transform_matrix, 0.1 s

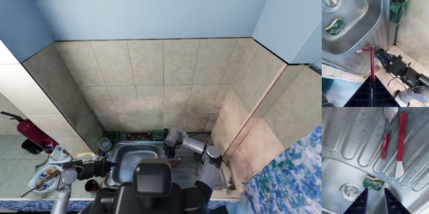R 362 -103 99, -1 6 -100, -87 -50 -2, 26. L 254 252 222, 44 -71 -55, 69 -13 71, 5. Camera -111 -69 1156, 70 1 -71, 0 -100 -2
right matrix: 0.499 -0.866 -0.010 0.362 -0.865 -0.499 0.057 -0.103 -0.055 -0.020 -0.998 0.099; gripper: 0.026
left matrix: 0.571 0.694 0.438 0.254 0.695 -0.125 -0.708 0.252 -0.437 0.709 -0.554 0.222; gripper: 0.005

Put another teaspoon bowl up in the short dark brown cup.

right matrix: 0.383 -0.924 -0.007 0.359 -0.924 -0.383 -0.004 -0.138 0.002 0.008 -1.000 0.074; gripper: 0.027
left matrix: 0.356 0.841 0.407 0.228 0.767 -0.014 -0.642 0.311 -0.534 0.541 -0.650 0.228; gripper: 0.000
